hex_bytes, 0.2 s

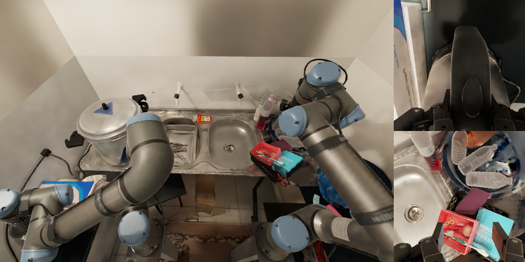R 430 536 546, 22 91 36, 85 0 -53, 58. L -654 785 153, -27 96 -1, 4 0 -100, 38. Camera 951, -1 76 65, 100 1 0

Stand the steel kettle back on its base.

8008008008008008005568077FE8067FC7EB8034A3
